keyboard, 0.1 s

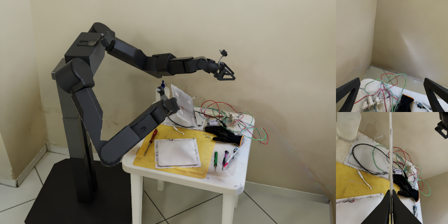R 38 1009 1515, 45 48 75, 82 -56 -13, 3. L 329 929 1688, 92 33 -19, -10 -26 -96, 99. Camera 1232, 0 56 83, 100 0 0

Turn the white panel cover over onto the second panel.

R> d2 f1 w9 k1 q3 l2 x3
